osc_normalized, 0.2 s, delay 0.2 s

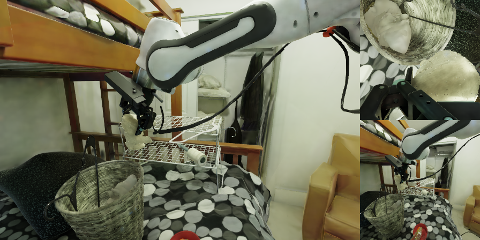R 642 388 439, 44 21 -88, 80 35 48, 76. Camera 57 534 590, 84 -49 -22, -50 -86 0

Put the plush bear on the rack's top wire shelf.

[0.097, -0.092, 0.022, -0.050, -0.044, 0.051, 0.19]
